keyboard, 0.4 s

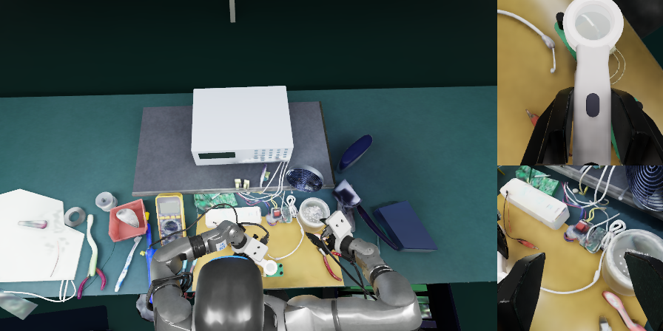R 201 880 219, -60 58 56, 74 14 65, 60. L 27 1011 153, 48 81 -33, -54 -2 -84, 26. Camera 1067, 0 90 43, 100 0 0

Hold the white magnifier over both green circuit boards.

R> x1 L> d5 f2 s1 x26
